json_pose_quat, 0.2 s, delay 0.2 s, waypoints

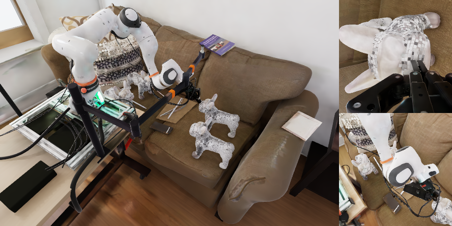R 446 -507 209, 9 -71 -70, -14 69 -71, 5. Camera -531 -898 1138, 59 38 -71, 55 -84 0
{"arm": {"position": [0.446, -0.507, 0.209], "rotation": [0.014, -0.082, 0.918, -0.387], "gripper": 0.005}}

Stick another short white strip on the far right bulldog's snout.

{"arm": {"position": [0.446, -0.507, 0.203], "rotation": [0.012, -0.082, 0.919, -0.385], "gripper": 0.003}}
